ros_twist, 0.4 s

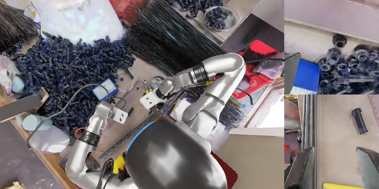R 152 -88 101, 9 63 -77, 98 -19 -3, 41. L 285 40 49, 18 4 -98, -31 95 -2, 82. Camera 103 0 686, 18 -20 -96, -74 -67 0

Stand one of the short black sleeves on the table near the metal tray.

right_twist: {linear: {x: 0.000, y: 0.000, z: 0.000}, angular: {x: 0.00, y: 0.00, z: 0.00}}
right_gripper: {position: 0.042}
left_twist: {linear: {x: 0.003, y: 0.007, z: 0.000}, angular: {x: 0.06, y: -0.02, z: -0.04}}
left_gripper: {position: 0.082}
